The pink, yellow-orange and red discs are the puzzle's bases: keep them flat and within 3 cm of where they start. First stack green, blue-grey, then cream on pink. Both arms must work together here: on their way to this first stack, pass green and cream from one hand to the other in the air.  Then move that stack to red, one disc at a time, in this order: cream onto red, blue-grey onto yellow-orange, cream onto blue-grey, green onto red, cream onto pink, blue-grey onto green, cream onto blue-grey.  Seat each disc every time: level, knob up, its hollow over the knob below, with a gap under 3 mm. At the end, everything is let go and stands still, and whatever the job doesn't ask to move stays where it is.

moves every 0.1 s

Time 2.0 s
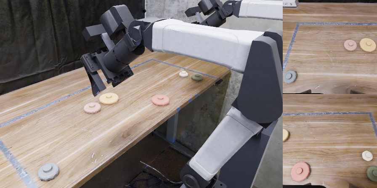C530 R552580487445568549567500575073 L469578390440564548563500578073

R503504503501501501500
R506507507502502502500
R518523520507505505500
R531539532510508507500
R541553544514510509500
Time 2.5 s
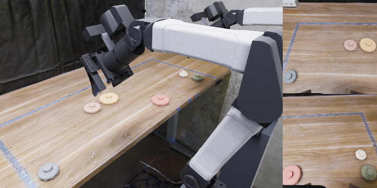C530 R560588493446562557573500569073 L469578391440564548563500578073

R540554552517510511500
R536548557522510514500
R533541560525509515500
R527531557526507515500
R523525555526506514500
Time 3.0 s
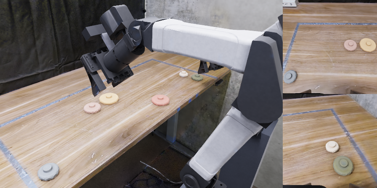C530 R580616511454547576585499552073 L469578391440564548563500578073

R514511542523503512500
R507499533521501510500
R499493521516499506500
R497499513509498503500
R498510503502498501500
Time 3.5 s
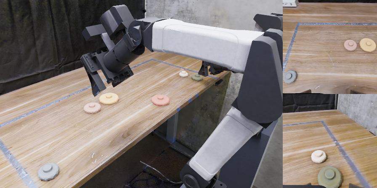C530 R584620522454530584587498549073 L469578391440564548563500578073

R500518499497499500500
R501516497496499499500
R501513497496499499500
R501509497
R501509497
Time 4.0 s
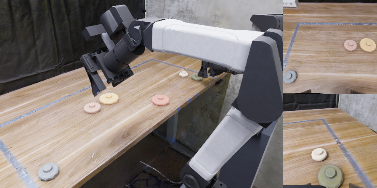C530 R583623522453531583587499550073 L469578391440564548563500578073

R502508497
R502509497
R501508498
R501507498
R500504498
R500502499
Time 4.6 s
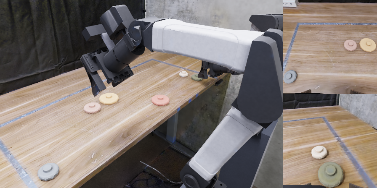C530 R583624522453533582587499550073 L469578391440564548563500578073

R501502499
R501502499
R501501499
R500502499
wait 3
R497503505
R494505511
R489507519500499500500
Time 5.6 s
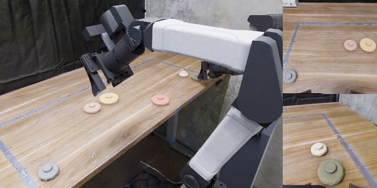C530 R583628522453536581587500550073 L469578391440564548563500578073

R488502525502498501500
R487498526504498501500
R487495523504498501500
R489493517505498501500
R489495513504498501500
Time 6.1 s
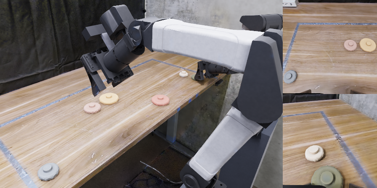C530 R581631530453538580586500551073 L469578391440564548563500578073

R490498509503498501500
R491499509
R492498509502499501500
R492498509
R493498508502499500500
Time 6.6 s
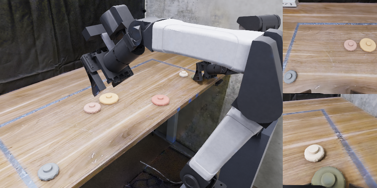C530 R580634531452539579586501552073 L469578391440564548563500578073

R493498506
R494497505
R495498504
R496497503
R496497503
R496497503
R496497503
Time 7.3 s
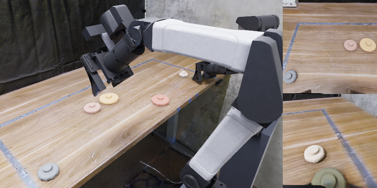C530 R579634532452539579585501552073 L469578391440564548563500578073

R496497503
R497497502
R498497502
R500497502
R500497502
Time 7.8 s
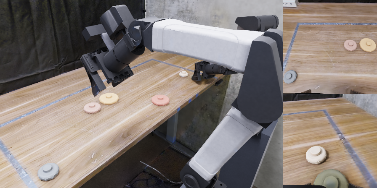C530 R578634532451538578585500553073 L469578391440564548563500578073

R500498502
R501498501
hold
hold
hold
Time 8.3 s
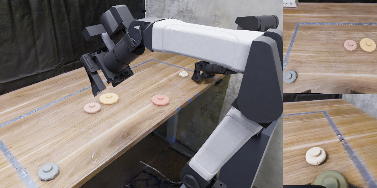C530 R578633532451537579585500553073 L469578391440564548563500578073

R501500500500500500460 L500500500500500500466
R500500500500500500460 L500500500500500500466
R500500500500500500460 L500500500500500500479
R500500500499500500460
R500500500499500501460 L500500500500500500506
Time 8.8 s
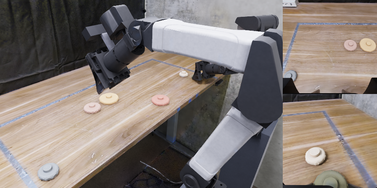C530 R578633533451537579585500552065 L469578391440564548563500578040

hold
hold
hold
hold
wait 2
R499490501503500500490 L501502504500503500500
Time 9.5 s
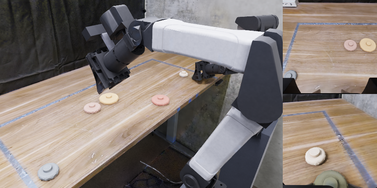C530 R578633533451538579585500552065 L469578391440564548563500578038

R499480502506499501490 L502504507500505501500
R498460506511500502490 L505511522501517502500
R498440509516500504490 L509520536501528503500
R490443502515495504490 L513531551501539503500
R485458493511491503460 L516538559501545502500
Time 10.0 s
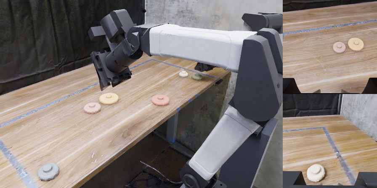C530 R577618535449525582585497553019 L471581400451560563580501560038

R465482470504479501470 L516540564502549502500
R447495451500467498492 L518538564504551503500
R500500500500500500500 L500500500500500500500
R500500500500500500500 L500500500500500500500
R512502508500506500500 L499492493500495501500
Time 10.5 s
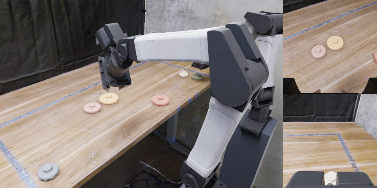C530 R569614531438522575577497564000 L473587412471559575594502535038

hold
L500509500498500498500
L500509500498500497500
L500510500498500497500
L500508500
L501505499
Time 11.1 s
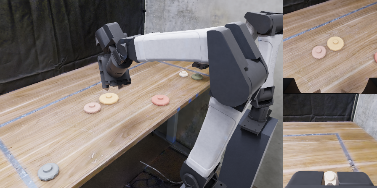C530 R569614531438522575577496564000 L473588413471560575594502535038

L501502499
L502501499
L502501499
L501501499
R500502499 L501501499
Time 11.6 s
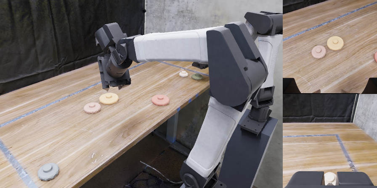C530 R569613531438521576577496564000 L473589413472560575594501535038

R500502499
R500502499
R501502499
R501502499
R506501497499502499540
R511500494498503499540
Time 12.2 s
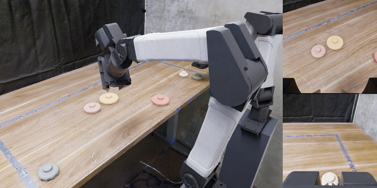C530 R569614531439521576577496563017 L473589412472561574594501535038

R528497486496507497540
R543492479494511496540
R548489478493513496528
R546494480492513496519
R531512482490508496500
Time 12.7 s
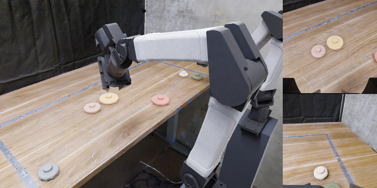C530 R582606525448523583584496554075 L473589412472561574594501535038

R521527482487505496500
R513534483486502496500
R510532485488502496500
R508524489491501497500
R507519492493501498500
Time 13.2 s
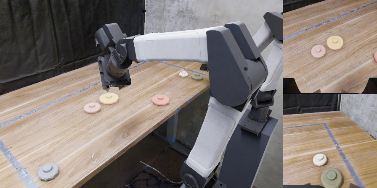C530 R585613521451532581585499552075 L473589412472561574594501535038

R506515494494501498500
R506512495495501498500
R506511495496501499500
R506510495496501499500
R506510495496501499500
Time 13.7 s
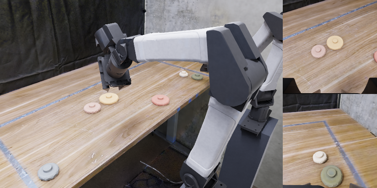C530 R585615521452534581586499552075 L473589412472561574594501535038

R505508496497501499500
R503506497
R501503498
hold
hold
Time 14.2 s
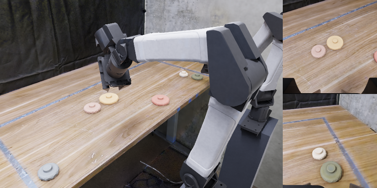C530 R586617520453537580586500551075 L473589412472561574594501535038

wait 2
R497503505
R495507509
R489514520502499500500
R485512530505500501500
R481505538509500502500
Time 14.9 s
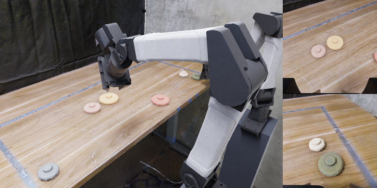C530 R586629522454545577586502550075 L473589412472561574594501535038

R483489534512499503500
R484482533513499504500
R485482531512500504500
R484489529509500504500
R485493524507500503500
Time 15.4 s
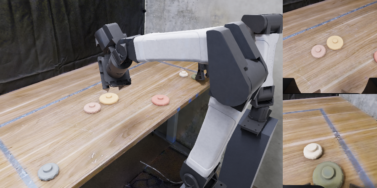C530 R582632530454540579586500551075 L473589412472561574594501535038

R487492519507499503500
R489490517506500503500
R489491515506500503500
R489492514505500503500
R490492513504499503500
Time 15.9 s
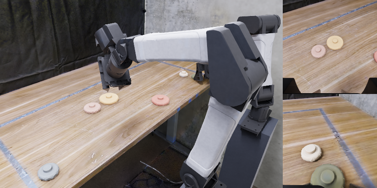C530 R581634532454539579586499551074 L473589412472561574594501535038

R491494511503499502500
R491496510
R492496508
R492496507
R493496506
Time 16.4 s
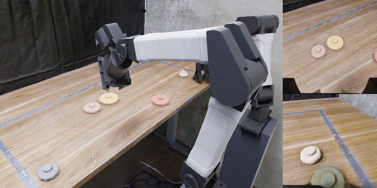C530 R581634533453538580586500551074 L473589412472561574594501535038

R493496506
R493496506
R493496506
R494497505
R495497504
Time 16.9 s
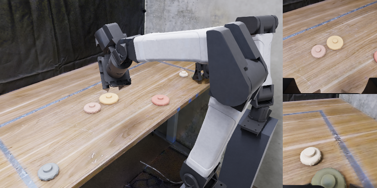C530 R580634534453538580586500551074 L473589412472561574594501535038

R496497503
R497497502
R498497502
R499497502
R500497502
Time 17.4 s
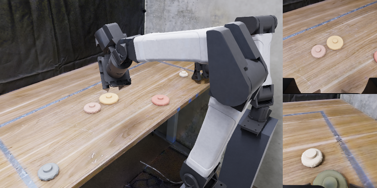C530 R579633535452537580586500551074 L473589412472561574594501535038

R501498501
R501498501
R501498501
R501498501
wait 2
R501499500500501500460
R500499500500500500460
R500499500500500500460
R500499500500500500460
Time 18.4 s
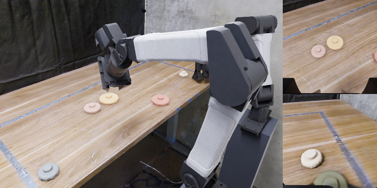C530 R579633535453537580586499551065 L473589412472561574594501535038

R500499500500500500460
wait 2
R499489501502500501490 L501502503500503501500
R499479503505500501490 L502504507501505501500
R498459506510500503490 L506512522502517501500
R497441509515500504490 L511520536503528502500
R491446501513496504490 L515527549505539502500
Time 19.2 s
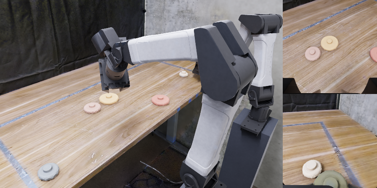C530 R578622537452528583586497551065 L474594418484561578598499521038

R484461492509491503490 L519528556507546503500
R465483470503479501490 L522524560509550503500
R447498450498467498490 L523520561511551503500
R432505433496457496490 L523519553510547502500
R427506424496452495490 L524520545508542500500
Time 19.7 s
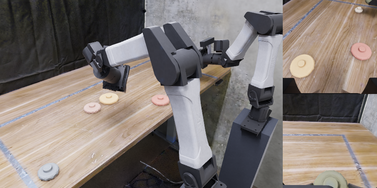C530 R562613526429523567568495573065 L477606442528555579594501466038

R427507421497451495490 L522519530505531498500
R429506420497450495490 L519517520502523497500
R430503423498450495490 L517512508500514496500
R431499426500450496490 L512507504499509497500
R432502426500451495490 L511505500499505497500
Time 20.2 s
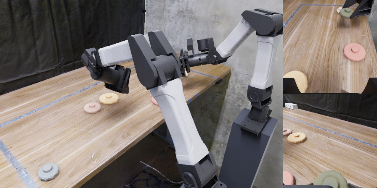C530 R532612500405527514513493599065 L480610449546552572584501446038

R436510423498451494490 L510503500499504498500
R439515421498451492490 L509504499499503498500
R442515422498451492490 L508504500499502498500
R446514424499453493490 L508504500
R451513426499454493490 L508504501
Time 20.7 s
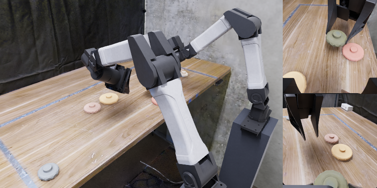C530 R502612473415533459453490588065 L481610449547552572583501445038

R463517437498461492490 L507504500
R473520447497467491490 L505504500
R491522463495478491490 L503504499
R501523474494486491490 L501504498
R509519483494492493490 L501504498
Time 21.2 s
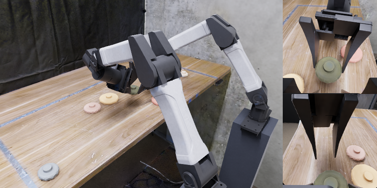C530 R489616459435538434427493568065 L482611450548552571583500444038

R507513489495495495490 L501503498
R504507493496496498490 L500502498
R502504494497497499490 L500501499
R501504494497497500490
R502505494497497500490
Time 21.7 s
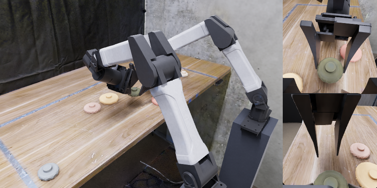C530 R490617458437538433426496567065 L482611449548552571583499444038

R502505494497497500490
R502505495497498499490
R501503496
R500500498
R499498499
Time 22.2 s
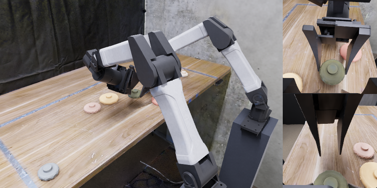C530 R490619457439537430425499566065 L482611449548552570583499444038

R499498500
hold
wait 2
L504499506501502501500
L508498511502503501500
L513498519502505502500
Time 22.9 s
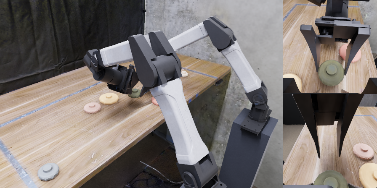C530 R490618457438537430425499566065 L484612450549552570582499443038

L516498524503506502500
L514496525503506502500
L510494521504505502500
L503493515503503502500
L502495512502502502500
